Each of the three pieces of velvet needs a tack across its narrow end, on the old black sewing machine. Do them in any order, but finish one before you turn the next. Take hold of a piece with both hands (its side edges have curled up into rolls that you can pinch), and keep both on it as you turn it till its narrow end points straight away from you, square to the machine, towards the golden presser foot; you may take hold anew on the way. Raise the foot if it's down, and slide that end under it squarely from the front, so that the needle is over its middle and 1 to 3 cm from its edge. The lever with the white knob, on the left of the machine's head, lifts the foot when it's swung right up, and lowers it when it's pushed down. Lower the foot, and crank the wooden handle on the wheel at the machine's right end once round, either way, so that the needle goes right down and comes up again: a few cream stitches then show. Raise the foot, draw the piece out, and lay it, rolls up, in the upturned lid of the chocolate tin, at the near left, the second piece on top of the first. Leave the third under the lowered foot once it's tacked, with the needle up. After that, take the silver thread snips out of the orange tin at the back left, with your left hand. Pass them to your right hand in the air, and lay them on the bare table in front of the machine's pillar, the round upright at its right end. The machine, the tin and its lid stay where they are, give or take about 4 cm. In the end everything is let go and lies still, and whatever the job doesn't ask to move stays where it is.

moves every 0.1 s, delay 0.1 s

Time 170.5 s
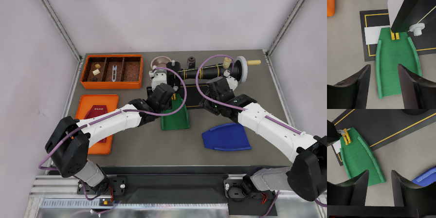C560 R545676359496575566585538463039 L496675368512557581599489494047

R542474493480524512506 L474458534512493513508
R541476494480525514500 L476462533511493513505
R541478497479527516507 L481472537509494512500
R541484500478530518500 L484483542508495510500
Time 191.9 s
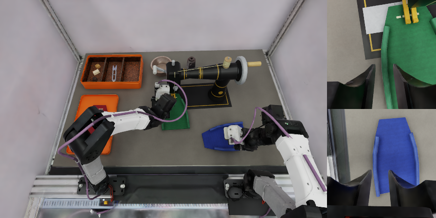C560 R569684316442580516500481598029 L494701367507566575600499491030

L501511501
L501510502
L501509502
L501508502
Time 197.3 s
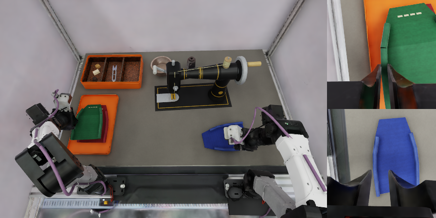C560 R569684316442580516500481598029 L392696352507569572599500490011

L507512507506506498490
L508508507505506497490
L508503506505506497490
L509500506505506497490
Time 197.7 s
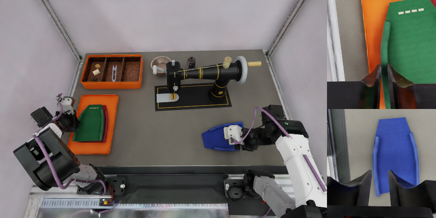C560 R569684316442580516500481598029 L391702353507568573599501489011

L509498505505505497490
L509497505505505497490
L510498505505505497490
L509498504504505497490
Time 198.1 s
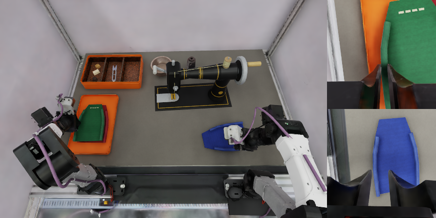C560 R569684316442580516500481598029 L392702353508567573599501488011

L507498504503504498490
L504498503502502498490
L502499501
hold
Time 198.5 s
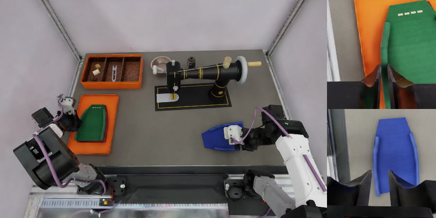C560 R569684316442580516500481598029 L394701354512565575599499484011

hold
hold
hold
R500501501 L500500499499500500514
R500502501 L500500498499500500505
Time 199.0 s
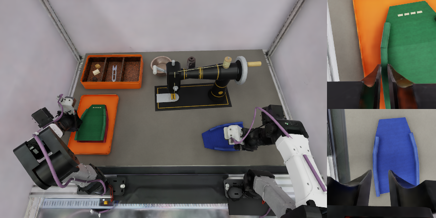C560 R569684316442580516500481598029 L394701354513564575599499484011

R500504501 L502495496498499499517
R500506501 L504490494497499498509
R500508500 L505476494496499497509
R500508500 L504461495497499498500
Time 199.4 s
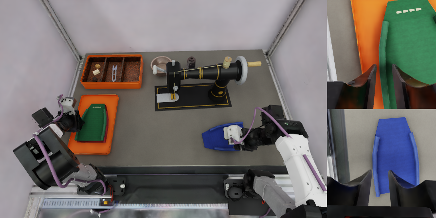C560 R569685316442580516500481598029 L395702353514566574599496484027

R500508500 L519458501499503502500
R500507500 L539466503500506504500
R500508499 L561484500498509504500
R500508499 L571498497495509503500
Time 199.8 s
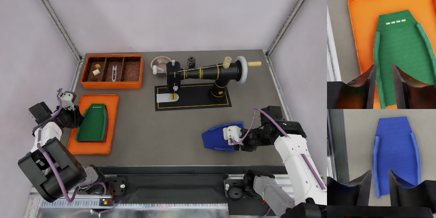C560 R569687316442580516500481598029 L402690355517564575598500478027

R500508499 L571508492493507502500
R500507500 L567510493493506502500
R500507500 L565508494494505502500
R500507500 L563506497495504503500
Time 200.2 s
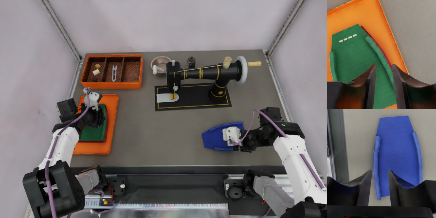C560 R569689316442580516500481598029 L428690354530566569592501460027

R500508499 L563504499497504504500
R500508500 L563502502498504504500
R500508499 L563502504499505504500
R500507500 L563503505499505504500
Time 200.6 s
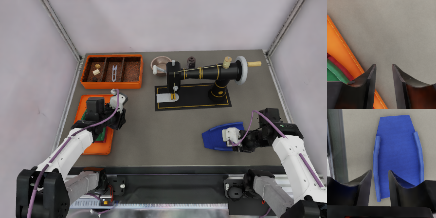C560 R569690316442580516500481598029 L453693350539571559583500445027

R500507500 L564499509501505504500
R500507500 L567490514504506503500
R500508499 L570486518505507501500
R500508499 L572487518505507501500
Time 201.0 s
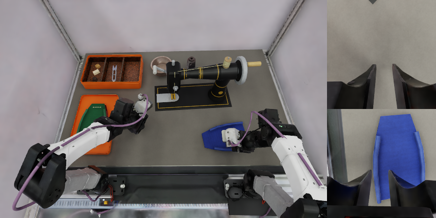C560 R569692316442580516500481598029 L475698346544576547573499432027

R500508499 L572489515504508501500
R500508500 L574491513503509501500
R500508500 L574490512503509501500
R500508500 L574491511503509501500
